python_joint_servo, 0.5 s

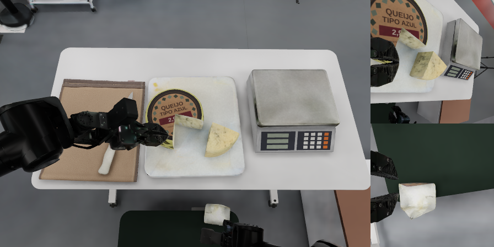R joints -14 -33 86 -78 -7 42 -3, 137 -192 -281, 16 5 -99, 98 -14 16, 26. L joints -65 65 -77 -124 56 36 -22, 401 49 186, 17 -72 -67, -97 -23 0, 0. Camera 170 -9 866, 37 0 -93, 2 -100 1
right.servo_j([-0.237, -0.584, 1.507, -1.366, -0.116, 0.731, -0.059])
right.gripper.move(0.026)
left.servo_j([-1.135, 1.128, -1.347, -2.156, 0.978, 0.620, -0.386])
left.gripper.move(0.000)

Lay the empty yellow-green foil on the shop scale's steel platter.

right.servo_j([-0.241, -0.498, 1.512, -1.172, -0.106, 0.625, -0.048])
right.gripper.move(0.025)
